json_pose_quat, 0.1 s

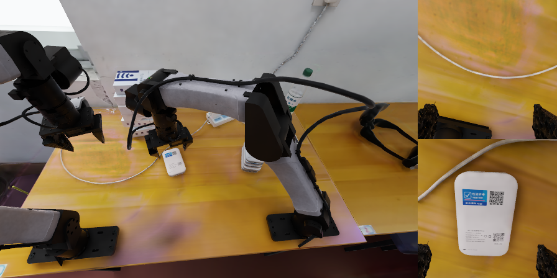R 240 72 74, 0 -1 -100, 33 -94 1, 85. L 217 289 161, 0 -1 -100, 30 -95 1, 76. Camera -90 2 553, 62 -10 -78, -8 -99 6
{"right": {"position": [0.240, 0.072, 0.074], "rotation": [0.003, 0.986, 0.166, -0.002], "gripper": 0.085}, "left": {"position": [0.217, 0.289, 0.161], "rotation": [0.005, 0.988, 0.154, -0.003], "gripper": 0.076}}

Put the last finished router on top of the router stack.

{"right": {"position": [0.238, 0.072, 0.054], "rotation": [0.008, 0.987, 0.157, -0.006], "gripper": 0.086}, "left": {"position": [0.217, 0.290, 0.161], "rotation": [0.004, 0.988, 0.155, -0.004]}}
